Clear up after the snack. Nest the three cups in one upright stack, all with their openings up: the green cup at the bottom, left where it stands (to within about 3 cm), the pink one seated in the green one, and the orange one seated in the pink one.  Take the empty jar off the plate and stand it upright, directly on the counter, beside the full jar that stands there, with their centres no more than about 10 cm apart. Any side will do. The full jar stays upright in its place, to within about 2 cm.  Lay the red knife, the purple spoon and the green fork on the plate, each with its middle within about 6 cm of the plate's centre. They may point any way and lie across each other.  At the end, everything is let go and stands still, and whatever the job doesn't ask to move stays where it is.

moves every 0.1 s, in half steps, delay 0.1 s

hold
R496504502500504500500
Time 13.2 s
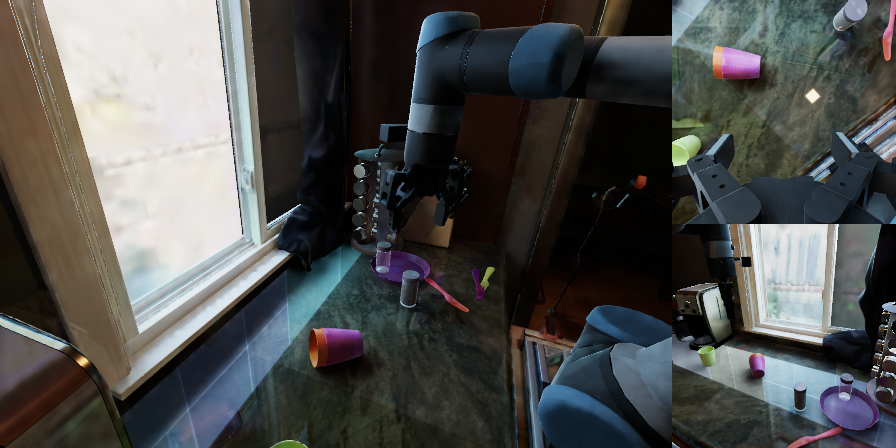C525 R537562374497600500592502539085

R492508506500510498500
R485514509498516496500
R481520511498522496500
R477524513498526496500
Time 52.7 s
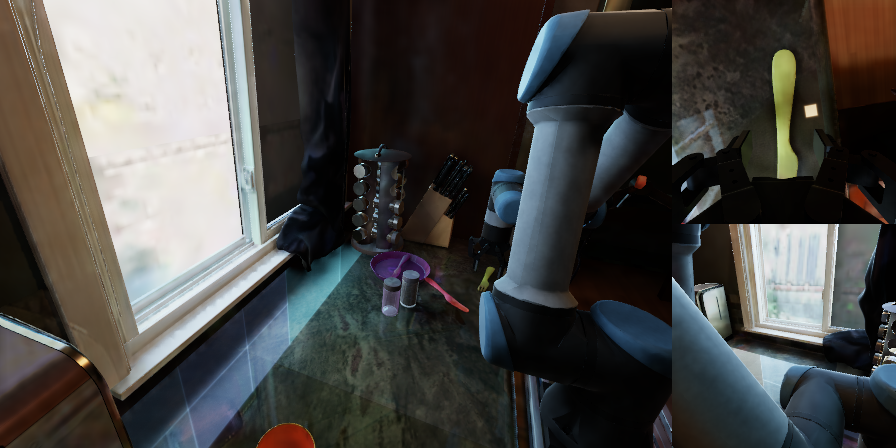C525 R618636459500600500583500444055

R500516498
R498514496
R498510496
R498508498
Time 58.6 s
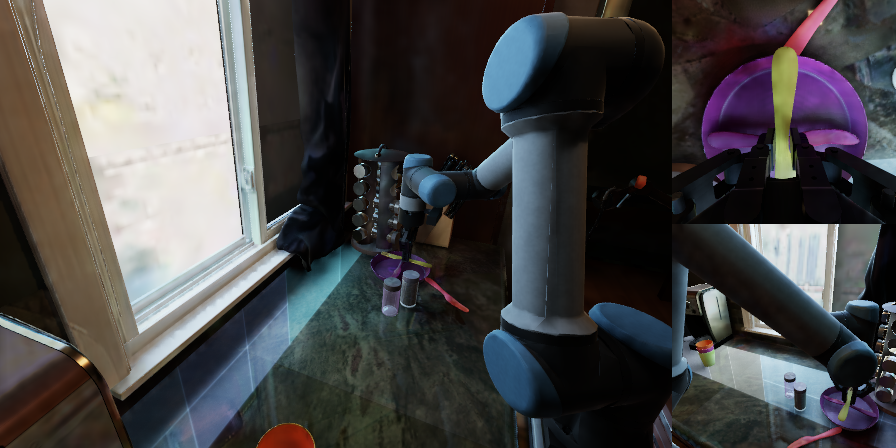C525 R556628466500600500452500412013

R474508494500516498490
R486506497500510498490
R494506500
R500506500
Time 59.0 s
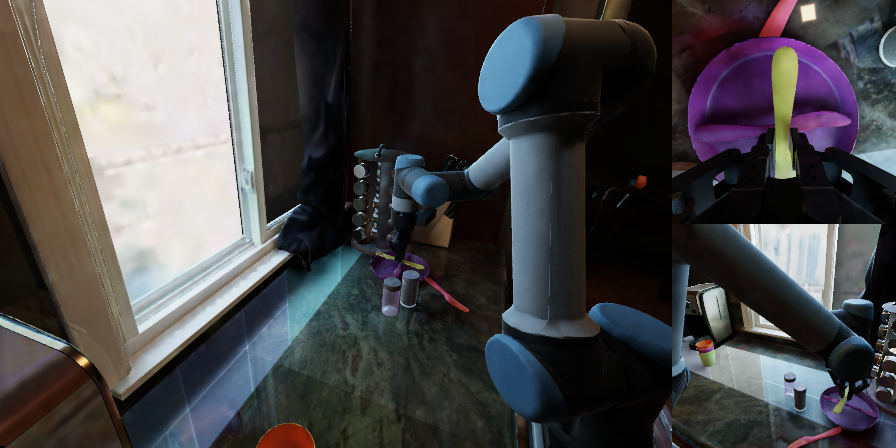C525 R551628465500600501444501417013

R500506498
R500506498
R500504498
hold
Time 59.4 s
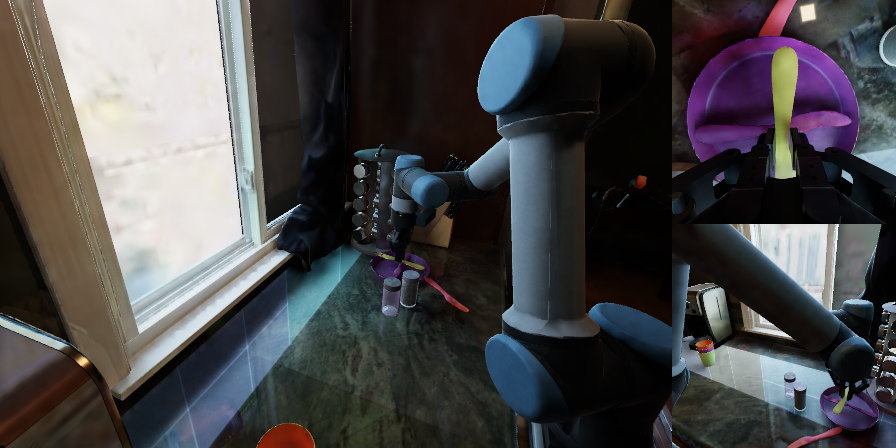C525 R551629465500600501444501417013

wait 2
R500510500
R500516500
R500516500
R500512498
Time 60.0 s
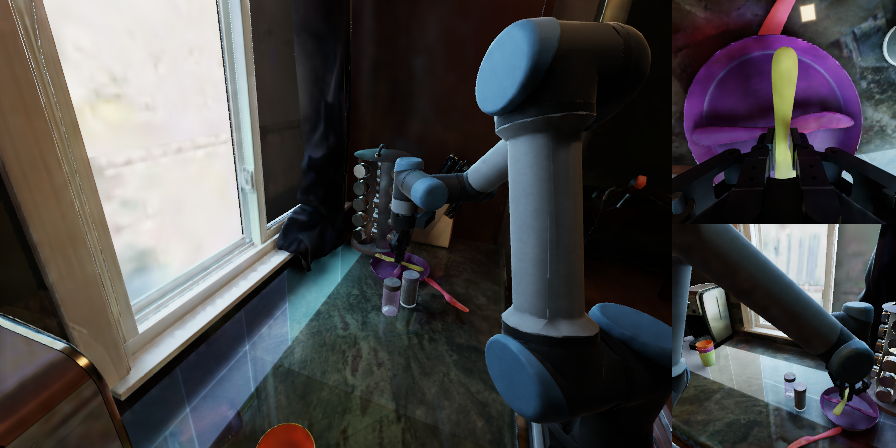C525 R551630466500600500444501417013

R500506498498500500515
R500504498498500500515
R500500498500500500515
R500500498500500500507
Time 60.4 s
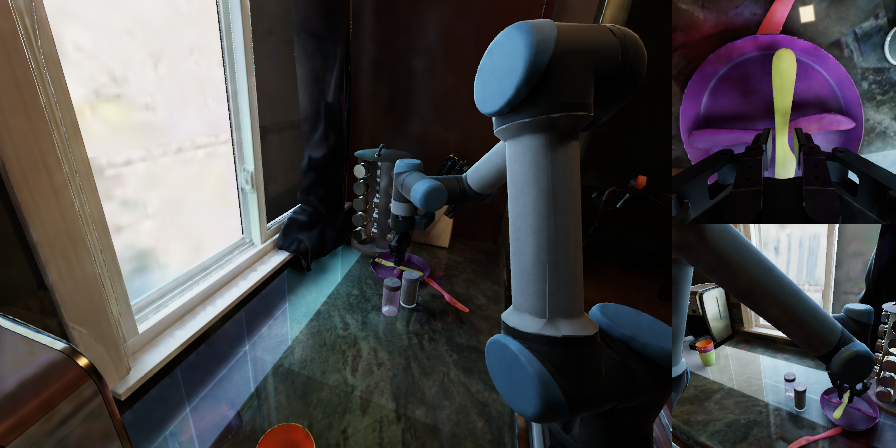C525 R551631465500600500444500417025

R508458492500500500527
R515414489500500500527
R513422491502500502526
R506464498502500502513
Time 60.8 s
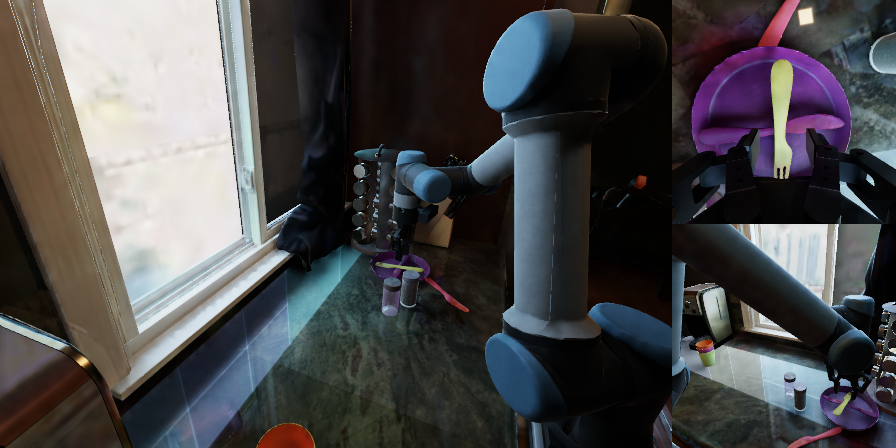C525 R553623464501600499444500417048

R502496502
R502496502
R500496502
R500496502
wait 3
R512504495500508500500
R546518475500528500500
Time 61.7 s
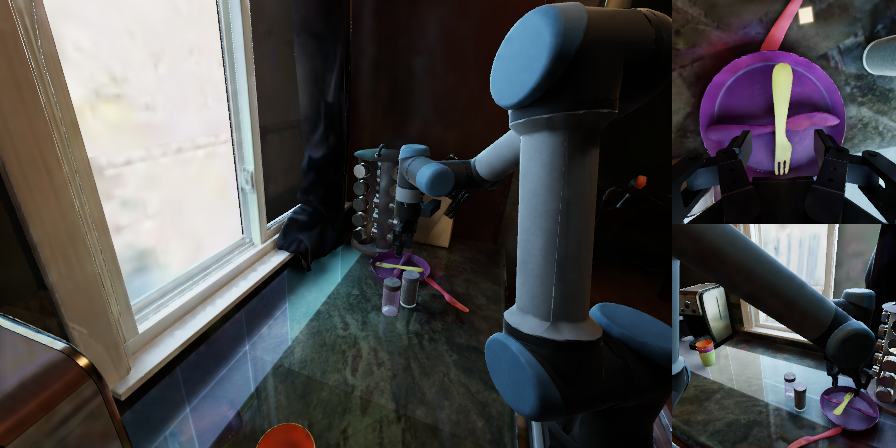C525 R553621464500600500444500417055

R585536445500554500500
R609550418500574500500
R610552406500578500500
R591548409500570500500
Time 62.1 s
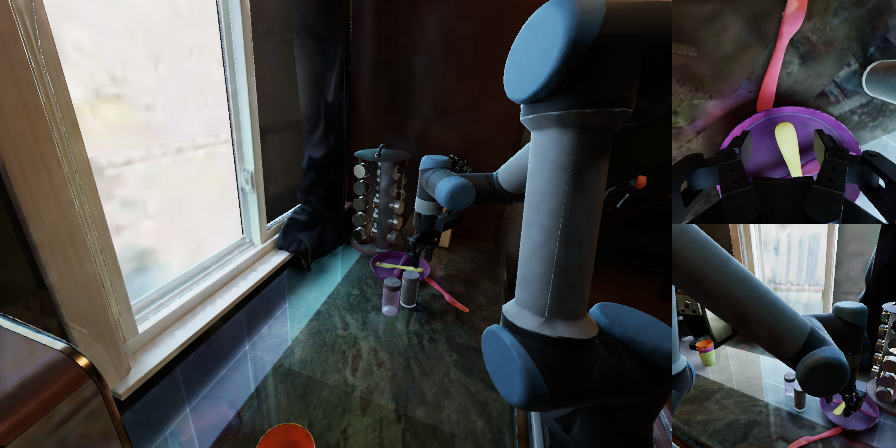C525 R568628453500600500420500441055

R560532435500548500500
R526516467500524500500
R507504490498506500500
hold
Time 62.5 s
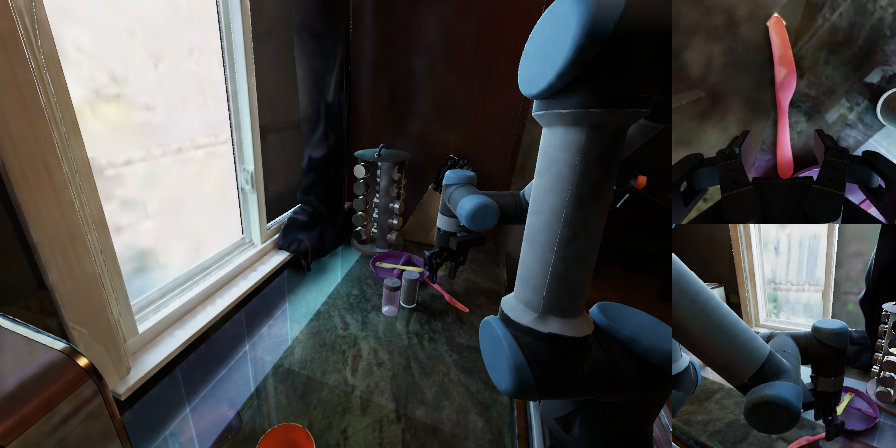C525 R578633443500600500406500465055

hold
hold
hold
R500512498
R500520498
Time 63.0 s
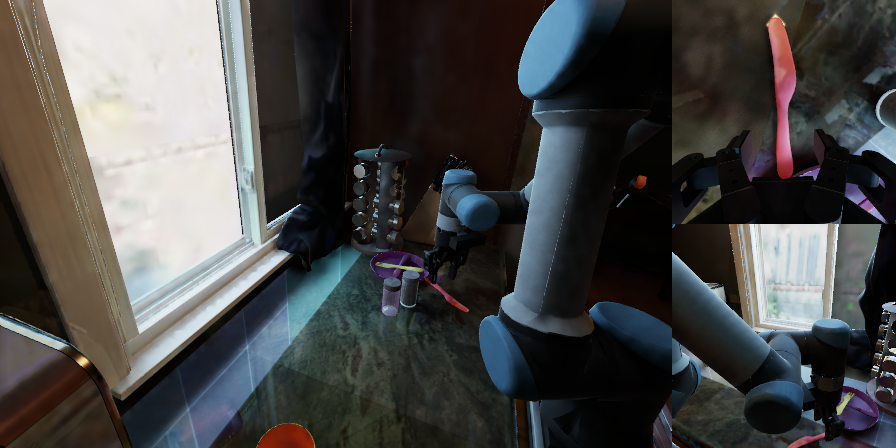C525 R578633443500600500406500465055

R500528498
R500528498
R500524496
R500520496
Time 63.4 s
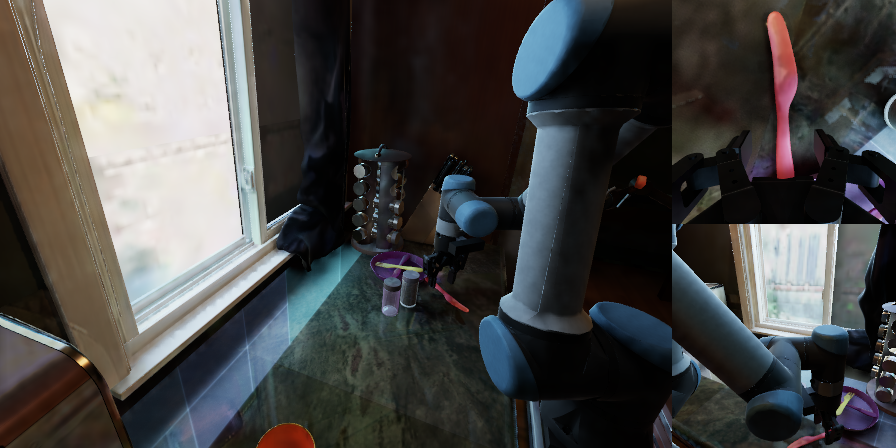C525 R578637443500600500406500465055

R500514496
R500512498
R500508498
R500508498
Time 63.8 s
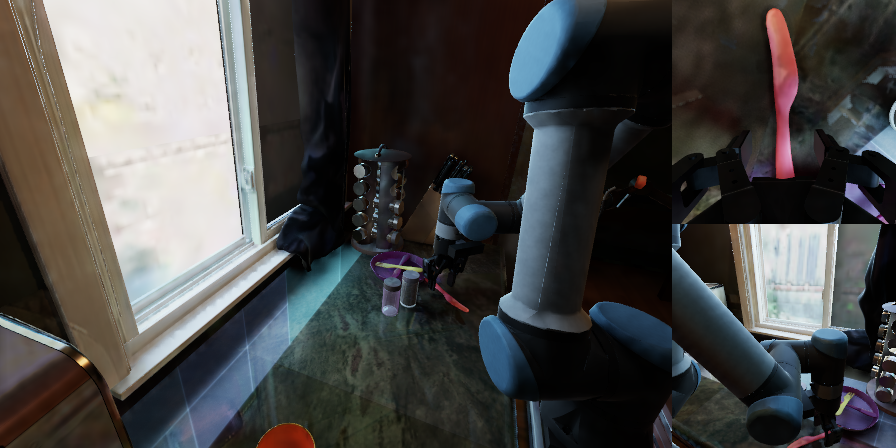C525 R578638443500600500406500465055

R500506496
R500506496
R500504496500498500460
R500504498500498500460
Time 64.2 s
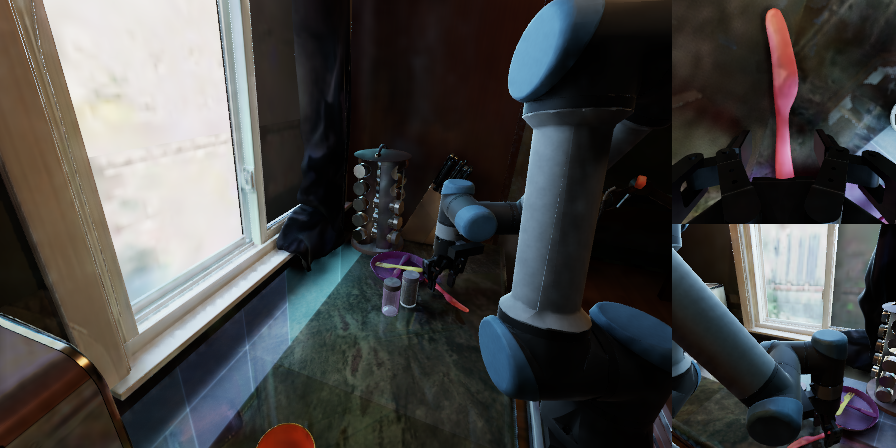C525 R578639443500600500406500465055

R500502498500500500460
R500502500500500500462
R500500500500500500477
R500500500500500500487
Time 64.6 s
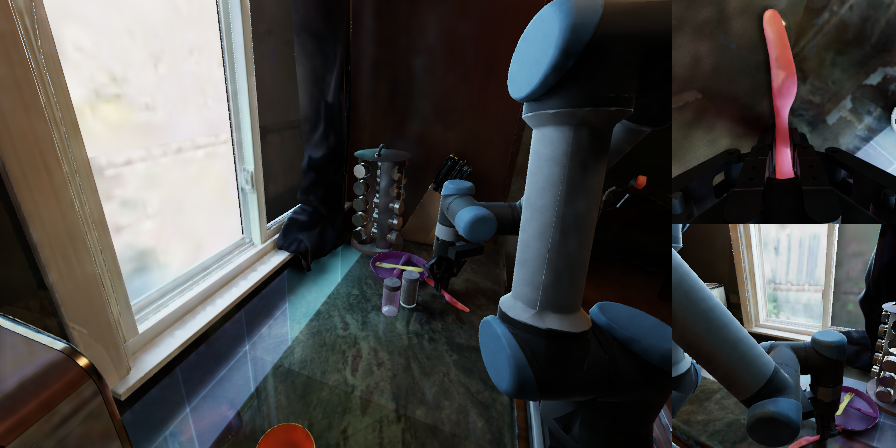C525 R578639443500600500407500464013

R500500498500500500488
R500500500500500500488
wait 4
R508498494
R517494489
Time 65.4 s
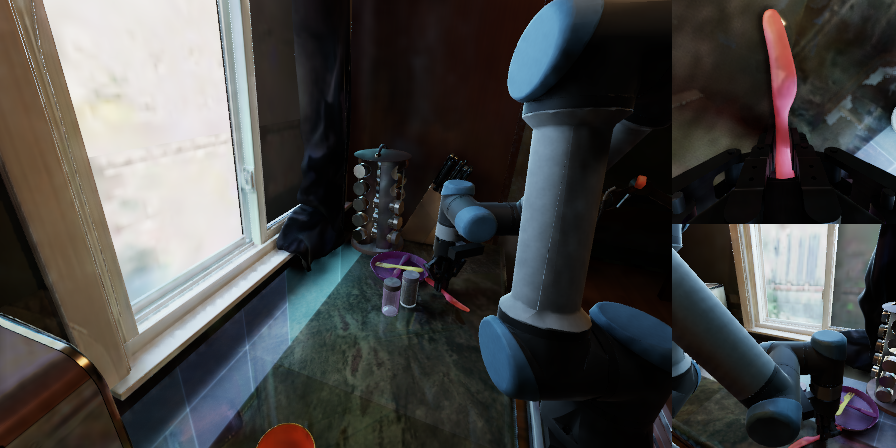C525 R578639443500600500407500464013

R521486485
R521478487
R515464491
R510454495
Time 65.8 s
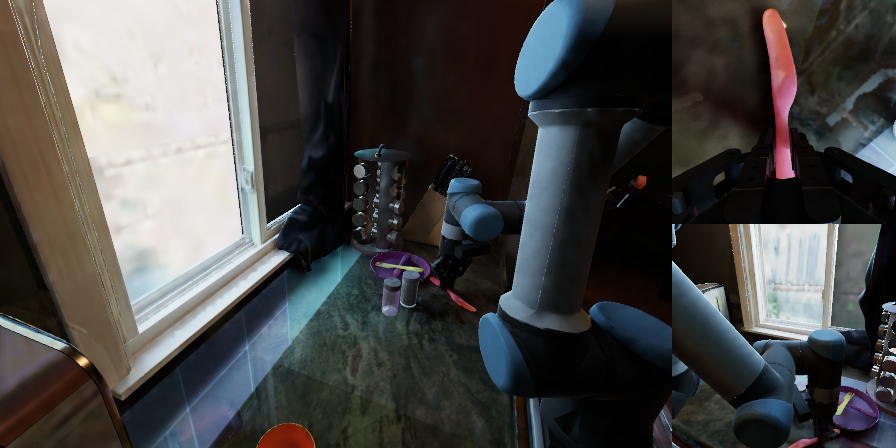C525 R582637441500600500407500464013

R492440508500484500490
R477432517500470500490
R479450517502474500490
R492476508502490500490
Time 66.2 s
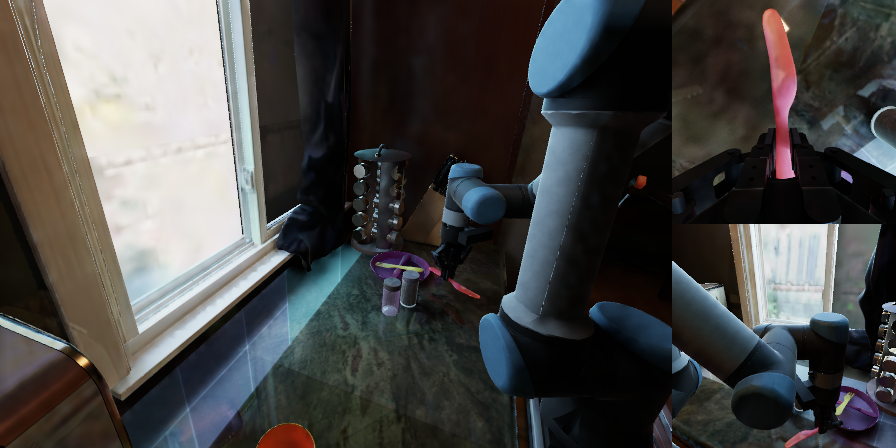C525 R580627441500600499411499455013

R500496504
R500496504
R500496504
R500496502
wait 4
R485498519500492500490
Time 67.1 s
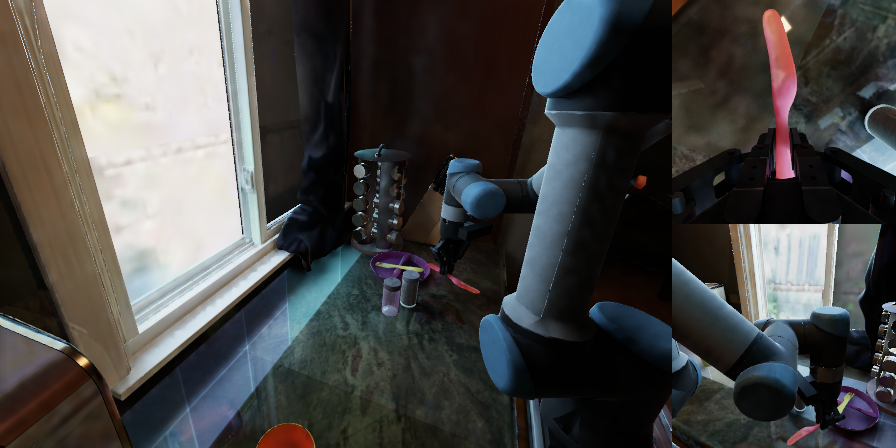C525 R580625442500600500412500453013

R450496565500476500490
R401500616500456500490
R359510642500444500490
R350520626500446500490
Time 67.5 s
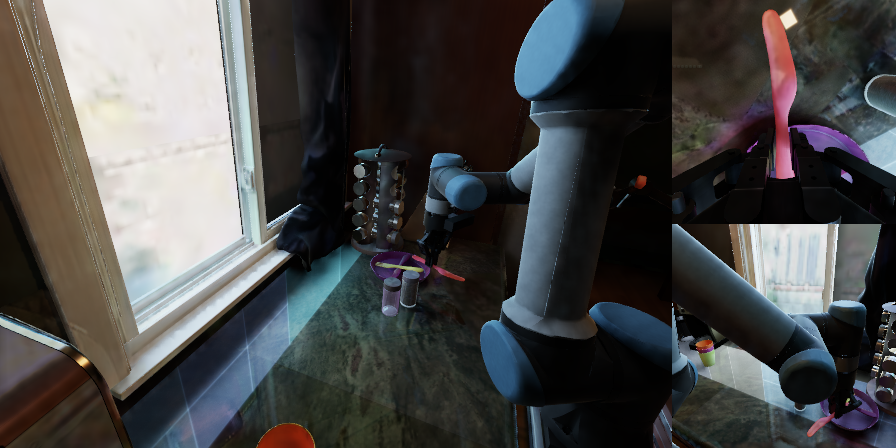C525 R568625456500600500422500438013

R385522583500460500490
R444516535498480500490
R486510507
R500506498
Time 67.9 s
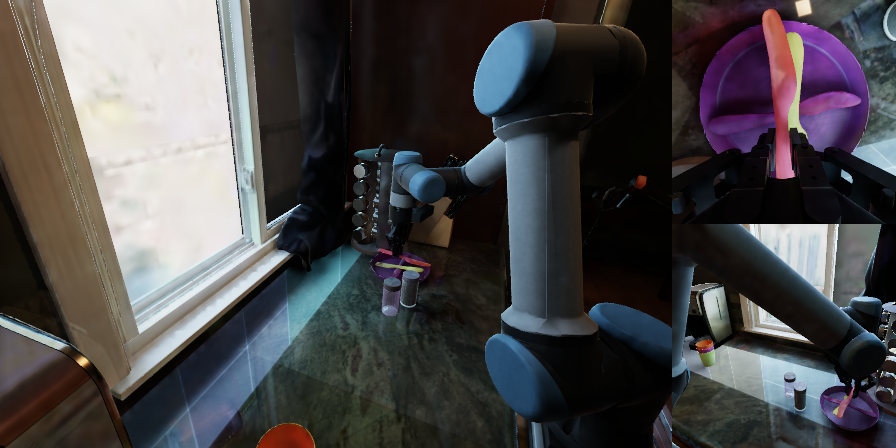C525 R550627470500600500437500422013

R500506498
R500506498
R500506498
R500504498
hold
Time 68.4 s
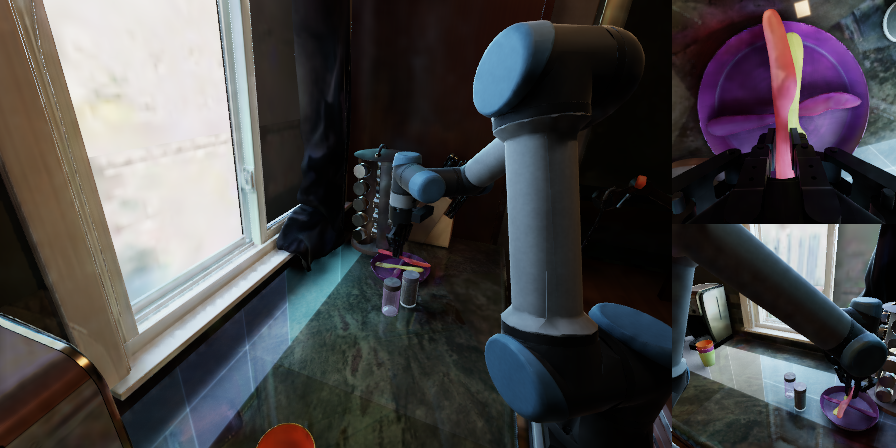C525 R550627470500600500437500422013

hold
R500510498
R500516498
R500516500
R500512500
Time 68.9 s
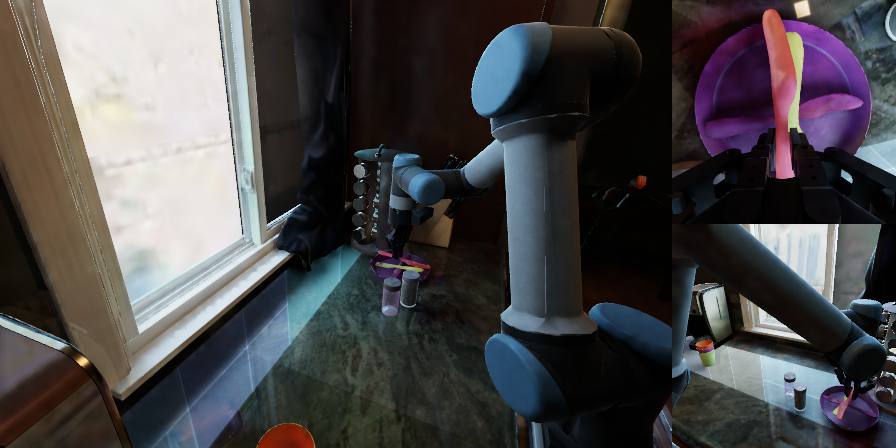C525 R550629470500600500437499422013

R500506498500500500515
R500502498500500500515
R500500500500500500515
R500500500500500500506
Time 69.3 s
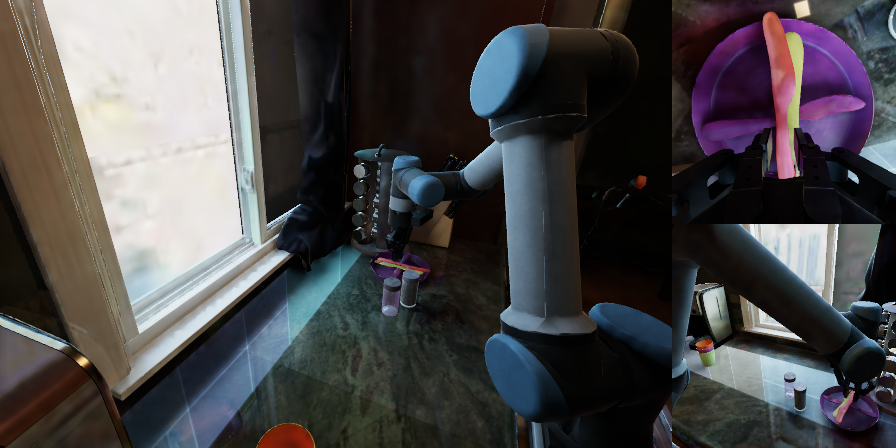C525 R550630470500600499437499422024

R502482492
R503466486
R508436472502500500540
R510418467502502500540
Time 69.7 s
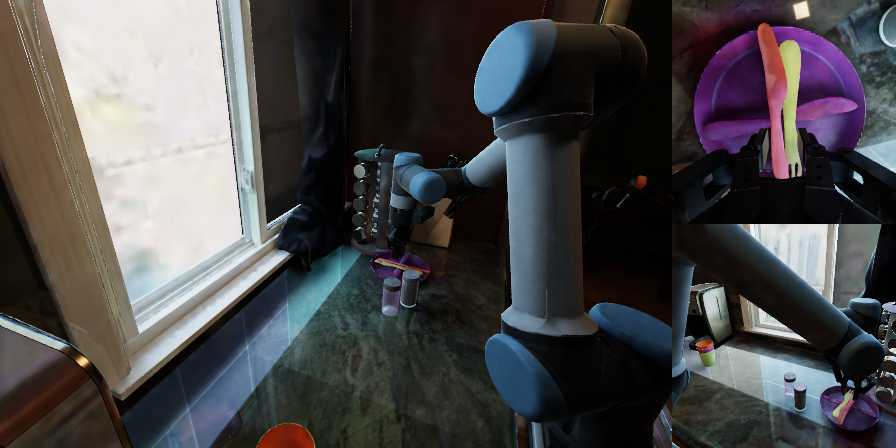C525 R551626468500600499437499422028

R512404459502502500540
R512404461500500500540
R512404459500500500532
R512402461500500500519
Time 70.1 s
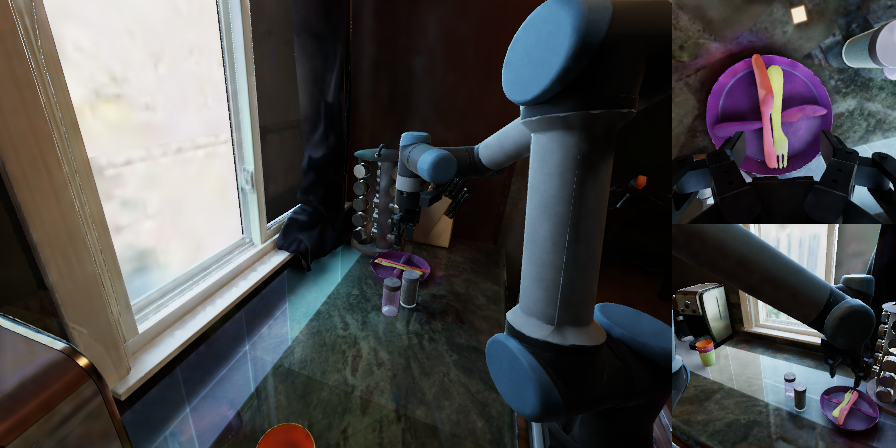C525 R553611461500600499437499422072

R510434475502500500507
R504468492
R502494502
R502496502
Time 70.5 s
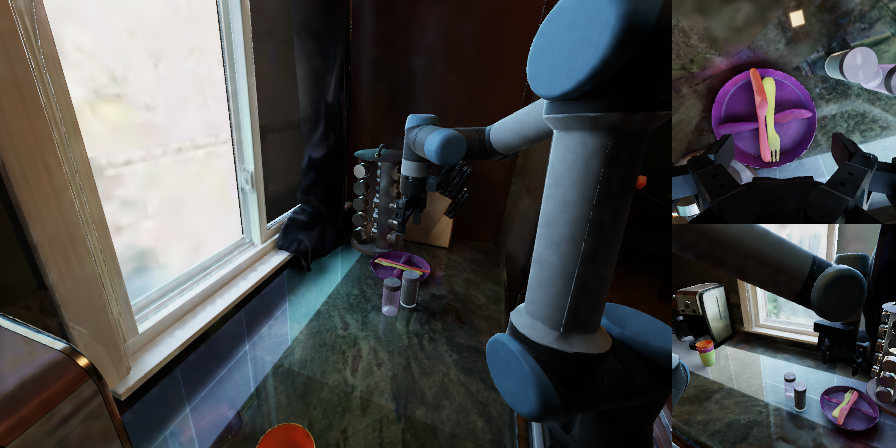C525 R554601457500600500437500422085

R502496500
R502496500
hold
hold
hold
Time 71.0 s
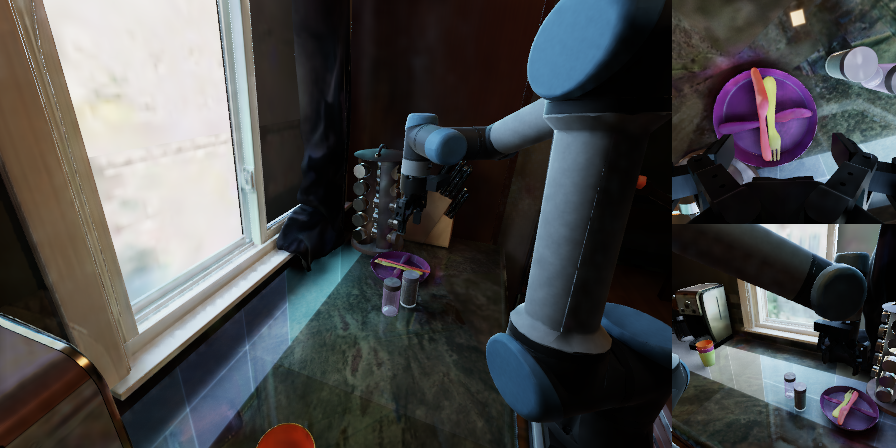C525 R554600457500600500437500422085

hold
hold
hold
hold
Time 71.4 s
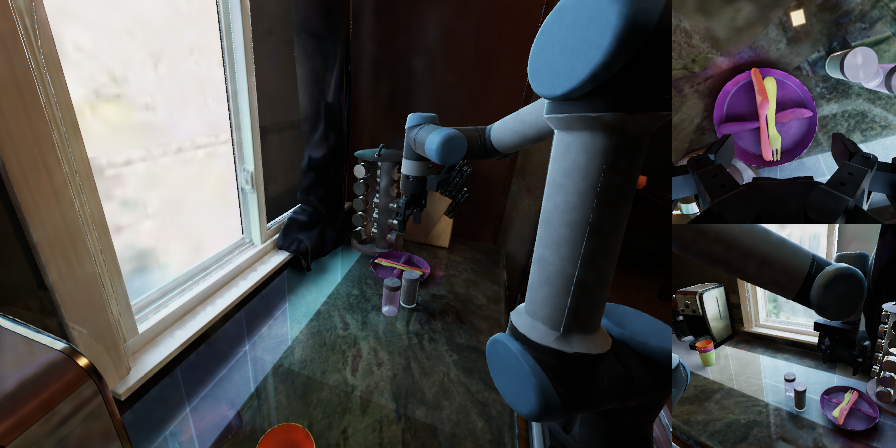C525 R554600457500600500437500422085

hold
hold
hold
hold
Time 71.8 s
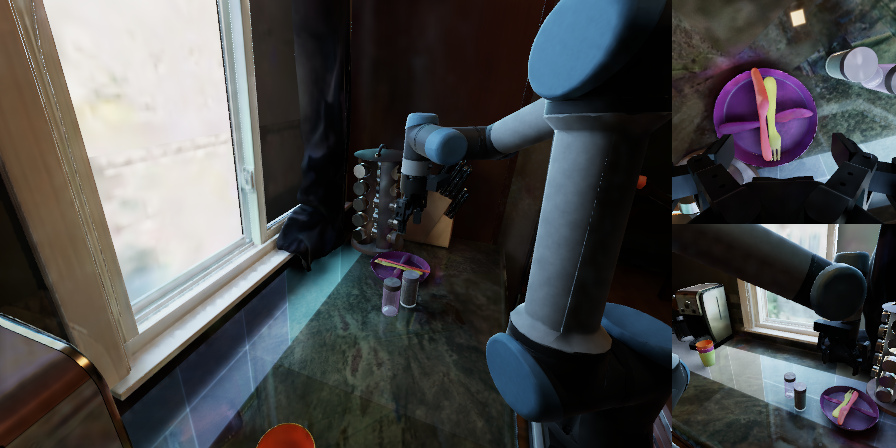C525 R554600457500600500437500422085

hold
hold
hold
hold
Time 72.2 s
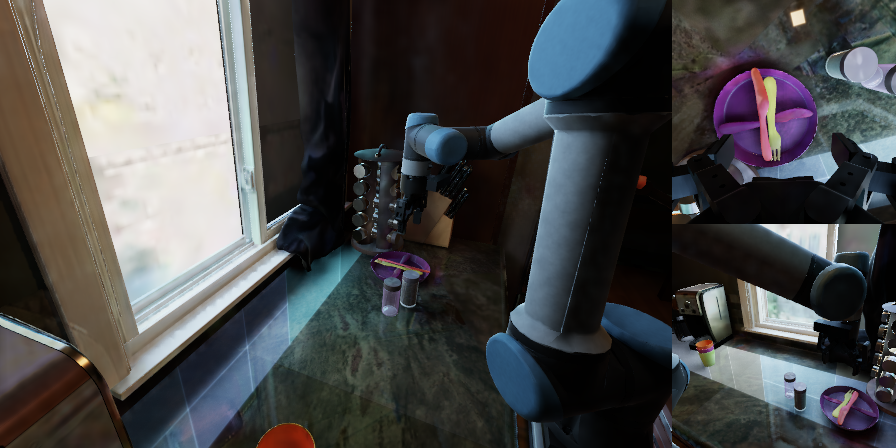C525 R554600457500600500437500422085

done
